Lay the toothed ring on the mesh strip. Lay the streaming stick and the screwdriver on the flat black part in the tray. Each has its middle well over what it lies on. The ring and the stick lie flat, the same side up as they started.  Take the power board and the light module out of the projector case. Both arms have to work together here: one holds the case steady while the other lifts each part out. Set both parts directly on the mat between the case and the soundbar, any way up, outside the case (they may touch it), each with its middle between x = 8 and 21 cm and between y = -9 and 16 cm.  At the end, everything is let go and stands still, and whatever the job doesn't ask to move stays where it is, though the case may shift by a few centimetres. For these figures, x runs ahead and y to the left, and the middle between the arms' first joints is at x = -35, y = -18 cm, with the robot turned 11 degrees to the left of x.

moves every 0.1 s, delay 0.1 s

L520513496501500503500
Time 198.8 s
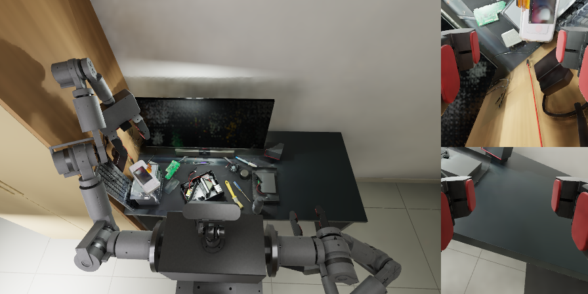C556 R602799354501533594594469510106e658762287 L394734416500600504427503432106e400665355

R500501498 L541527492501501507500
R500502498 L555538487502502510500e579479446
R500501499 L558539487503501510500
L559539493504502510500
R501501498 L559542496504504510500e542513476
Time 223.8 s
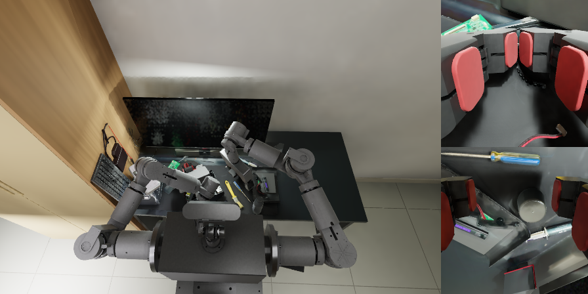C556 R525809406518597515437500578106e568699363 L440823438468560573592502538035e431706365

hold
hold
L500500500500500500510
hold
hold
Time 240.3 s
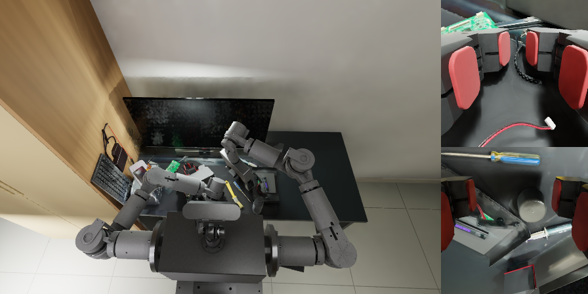C556 R525809406518597515437500578106e568699363 L441823436460557572589503546023e428726367

L500500500500500500505
L500500500500500500511
hold
hold
L500500500500500500511
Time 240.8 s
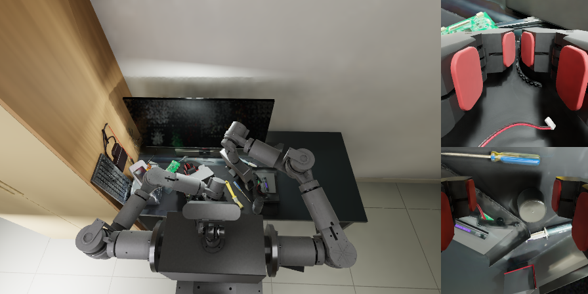C556 R525809406518597515437500578106e568699363 L441823436460557572589503546027e428726367

hold
hold
L499500500500500500508
hold
hold
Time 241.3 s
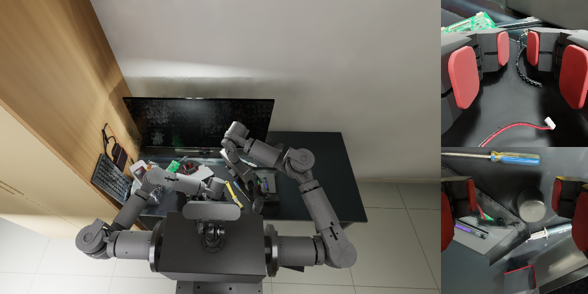C556 R525809406518597515437500578106e568699363 L441823436460557572589503546029e428726367

hold
L500500500500500500513
hold
hold
L500500500500500500514
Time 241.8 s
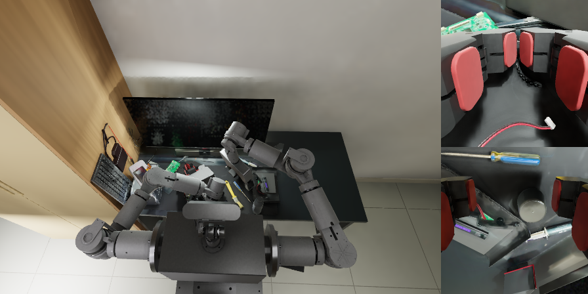C556 R525809406518597515437500578106e568699363 L441823436460557572589503546034e428726367

hold
hold
L500500500500500500508
hold
hold
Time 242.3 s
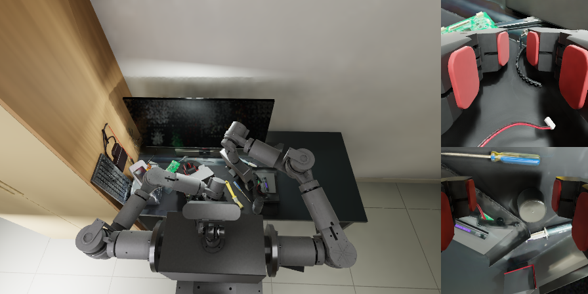C556 R525809406518597515437500578106e568699363 L441823436460557572589503546026e428726367

L500500500500500500510
L500500500500500500505
hold
hold
L500500500500500500509
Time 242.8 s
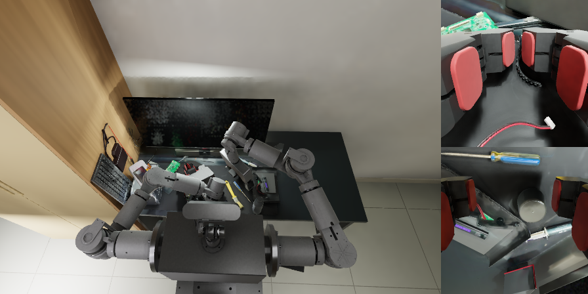C556 R525809406518597515437500578106e568699363 L441823436460557572589503546035e428726367

hold
hold
L500501500500500500511
hold
hold
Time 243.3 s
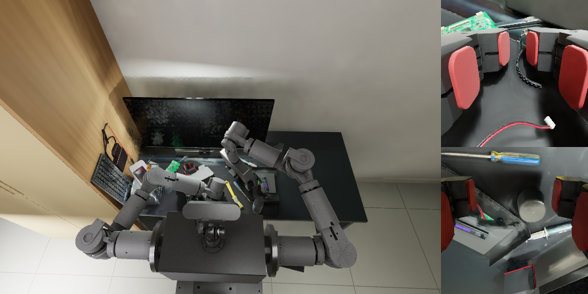C556 R525809406518597515437500578106e568699363 L441823436460557572589503546022e428726367

L500500500500500500505
L500500500500500500505
hold
hold
L501500498500500500509
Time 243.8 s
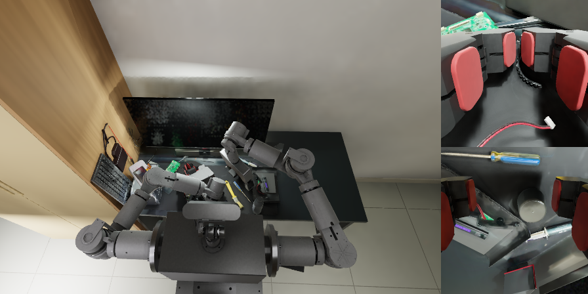C556 R525809406518597515437500578106e568699363 L441823436460557572589503546025e428726367

L502499496
L501499497
L500501499e497510500
L500501500500500500509e497510501
hold
